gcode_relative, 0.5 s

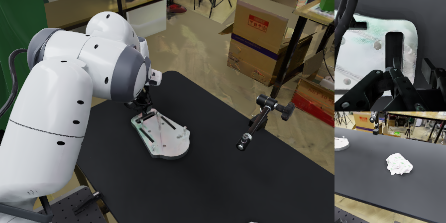R 489 487 41, 0 0 -100, -7 100 0, 34. Camera 114 -258 817, 41 60 -68, 83 -56 0

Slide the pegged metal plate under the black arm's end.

G91 G1 X-0.3 Y0.4 Z0.3 A0.0 B0.0 C0.0 S34.5
